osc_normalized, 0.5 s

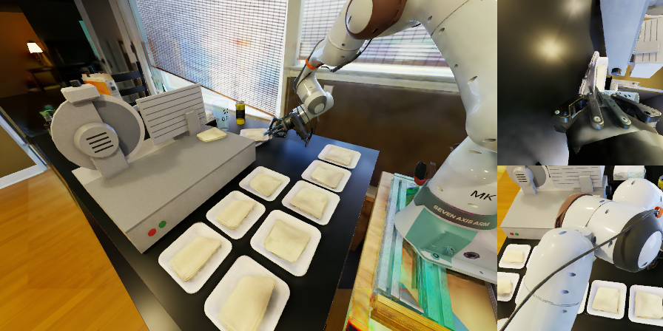R 650 -246 36, 68 53 -50, 42 28 87, 8. Camera 198 494 473, 50 -63 -59, -80 -60 -4

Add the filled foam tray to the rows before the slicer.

[0.024, 0.019, 0.061, 0.124, -0.160, 0.000, 0.81]
